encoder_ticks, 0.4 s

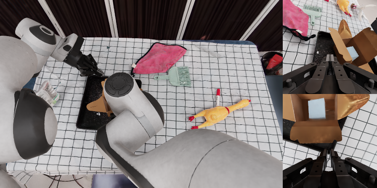R joints 19 -1 18 -143 -1 142 -20, 376 33 153, 2 -1 -100, 23 -97 1, 8. L joints -6 36 16 -97 -52 96 76, 589 168 142, -23 -72 -65, -96 7 27, 1. Camera 193 -11 853, 38 -1 -93, -2 -100 1
2259,2037,2256,424,2039,3666,1816,8,1985,2452,2230,940,1458,3140,2912,1

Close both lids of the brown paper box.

2257,2063,2255,409,2039,3704,1803,9,1977,2470,2216,942,1447,3166,2894,0
